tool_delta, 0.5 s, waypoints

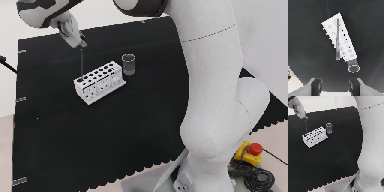R -239 459 773, 53 84 12, -29 5 95, 39. Camera 742, 1 71 71, 100 -2 0

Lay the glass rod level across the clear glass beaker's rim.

R545504546498501503501
